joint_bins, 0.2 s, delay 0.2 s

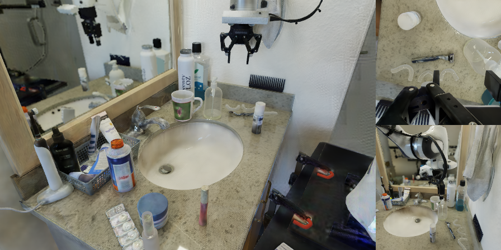R joints -35 4 13 -123 -4 129 42, 517 -216 254, 2 -4 -100, 89 45 0, 62. Camera 97 570 502, 55 -66 -51, -77 -64 -1

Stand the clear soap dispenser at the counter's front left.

131 140 127 137 126 131 131 157
